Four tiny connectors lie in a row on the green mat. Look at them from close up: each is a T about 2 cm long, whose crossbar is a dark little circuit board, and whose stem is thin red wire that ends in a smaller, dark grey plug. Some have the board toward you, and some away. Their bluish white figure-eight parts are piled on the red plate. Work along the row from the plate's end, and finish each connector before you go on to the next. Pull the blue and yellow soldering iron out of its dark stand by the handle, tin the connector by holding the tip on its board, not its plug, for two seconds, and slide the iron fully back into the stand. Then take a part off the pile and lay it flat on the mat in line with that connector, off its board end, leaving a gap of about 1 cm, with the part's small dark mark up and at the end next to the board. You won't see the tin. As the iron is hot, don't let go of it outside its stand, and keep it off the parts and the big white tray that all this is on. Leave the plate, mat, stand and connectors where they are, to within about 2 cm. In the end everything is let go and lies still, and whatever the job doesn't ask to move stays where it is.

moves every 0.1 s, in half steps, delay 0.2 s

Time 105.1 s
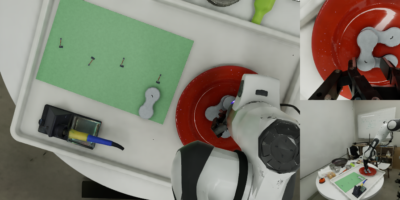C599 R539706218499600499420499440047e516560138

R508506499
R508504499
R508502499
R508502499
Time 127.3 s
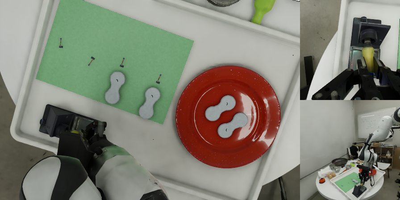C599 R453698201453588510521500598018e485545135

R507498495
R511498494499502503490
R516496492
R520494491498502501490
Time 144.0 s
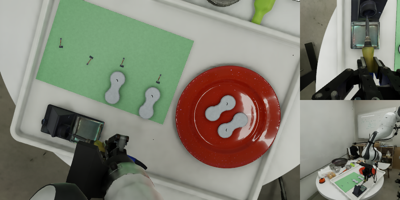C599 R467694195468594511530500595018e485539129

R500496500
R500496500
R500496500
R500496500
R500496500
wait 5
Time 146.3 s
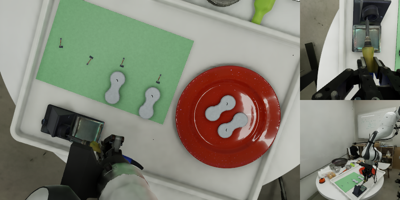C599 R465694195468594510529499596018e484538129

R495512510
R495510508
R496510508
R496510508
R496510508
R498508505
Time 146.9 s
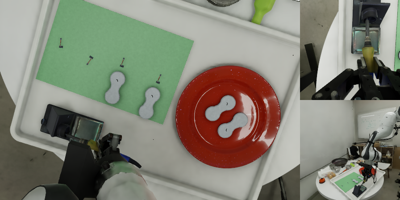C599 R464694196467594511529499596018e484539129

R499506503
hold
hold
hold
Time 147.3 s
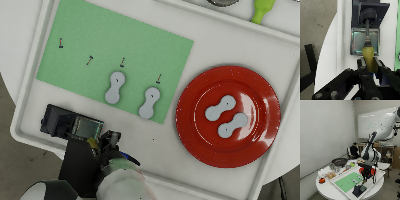C599 R463695197467594510529500596018e484540131

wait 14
R499498498501498502490
hold
hold
R499498498
R497500499
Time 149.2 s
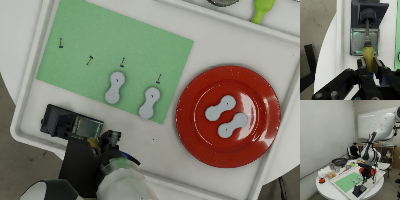C599 R463695197467594511529500596018e484540131

R497500499
R496500499
hold
R496500499
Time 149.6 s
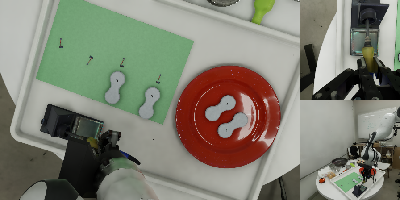C599 R463695197467594511528499596018e485540131

R496500499
R496500499
R496500499
R492502501
R488504502501498502490
R484506504
R483508506
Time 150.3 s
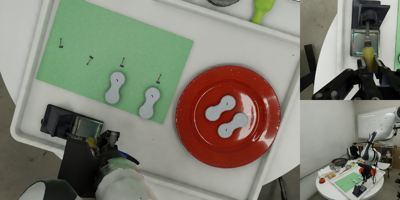C599 R463695197466594510528499596018e484540131

R484508508
R484510510499498503490
R483512512
R481514513
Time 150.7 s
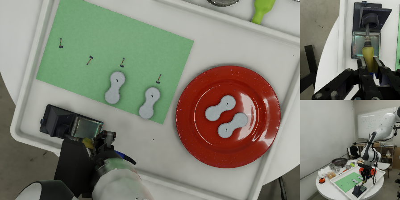C599 R461695197465593510527499596018e484540131

R482512515
R485512516
R486512516
R488512515
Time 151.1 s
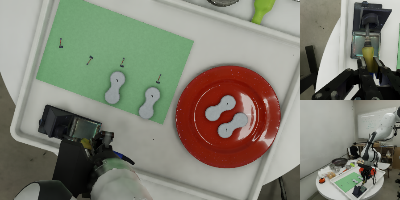C599 R460695197465593510526500597018e484540131

R490512514
R490512514
R492512513
R495512510
R500510506
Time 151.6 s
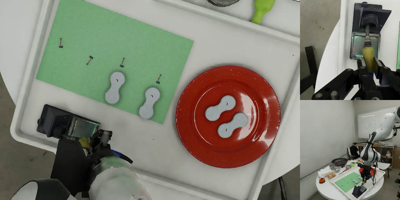C599 R458695198464593510525500597018e484541132

R504506501
R506502498
R506498498
R506498498
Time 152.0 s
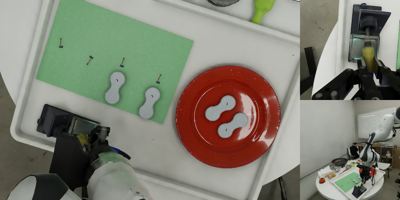C599 R458697199464593510525500597018e483542133

R506498498
R506498498
R506498498
R504498499
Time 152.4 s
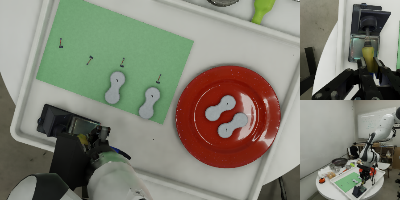C599 R458697199464593509526500597018e483542133

hold
hold
hold
hold
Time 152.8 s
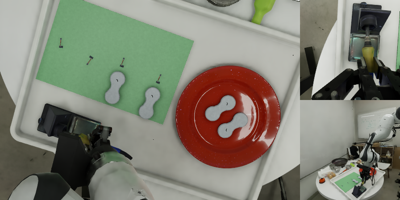C599 R458697199464593510526500596018e483542133

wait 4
R501496497
R505496496
R506494494
R508492493
R506492494
R506494494
R506494494
R506496494
R506496494
R504496494
R503496497
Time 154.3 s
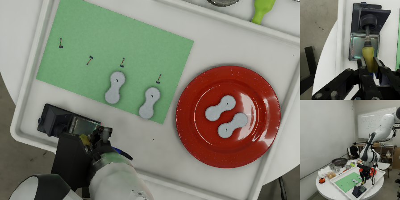C599 R459696198465593510526500596018e483542132

hold
hold
hold
hold
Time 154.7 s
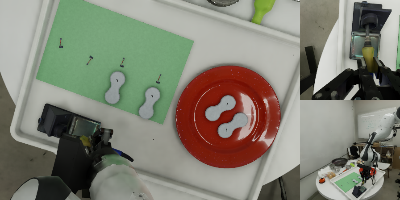C599 R459696198465593510526500596018e483541132

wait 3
R494502502
R491504503
R487506505
R485506505
R483508506501498502490
R484508508
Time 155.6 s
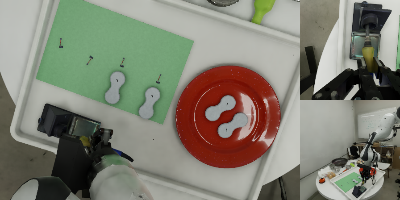C599 R459696198465593510526500597018e483541132

R486510509
R489510510
R491510510
R493510509
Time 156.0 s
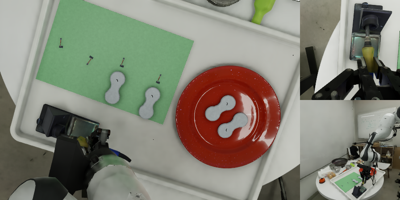C599 R458696198464593509525500597018e483541132

R493510509
R493510509
R493510511
R493508511
R497508510
R500506506
R501504504
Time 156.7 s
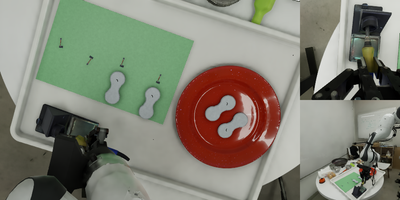C599 R457696198464593509525500597018e483542132

hold
hold
hold
hold
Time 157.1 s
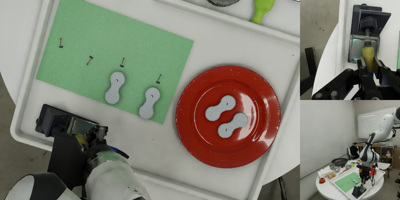C599 R456697199464593509525500597018e483542133

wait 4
R499498498
R496500499
R493500498
R490500497500498500490
R490500497
R493500498
R495500498
hold
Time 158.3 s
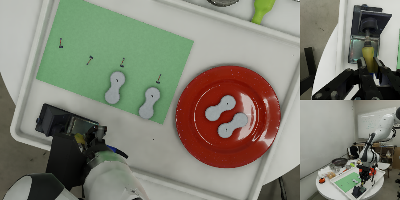C599 R456697199464593510525500597018e483542133

hold
R494502500
R490502502
R486504503
R483506506501498502490
R481508507
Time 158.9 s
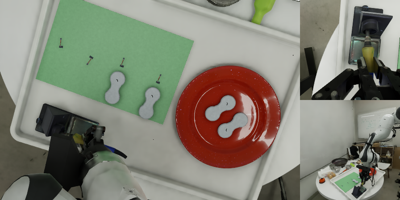C599 R455697199464593509524499597018e482543133

R481508507
R479508507499498504490
R479508507
R481508507
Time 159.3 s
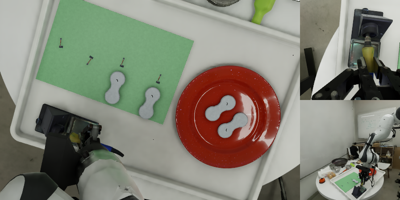C599 R453697200464593509523499597018e482543133

R481508505
R482506504
R484504504
R486504503
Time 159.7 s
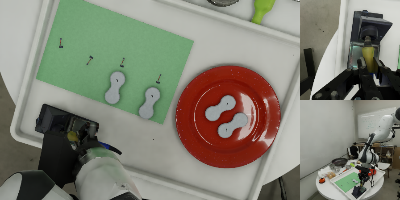C599 R452698200463593509522499597018e481544134

R488502502
R490502502
R490502502
R492502501
R494502500
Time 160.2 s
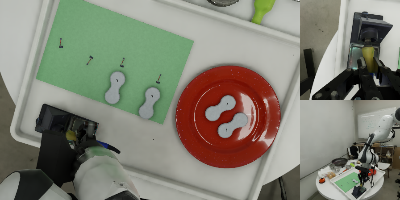C599 R451698201463592509522499598018e481544134

hold
hold
hold
hold
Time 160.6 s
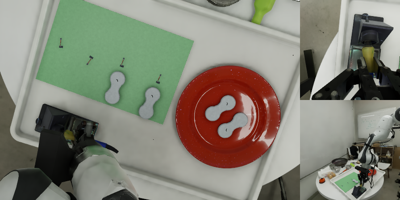C599 R450698201463592509522499598018e481545135

hold
hold
hold
hold
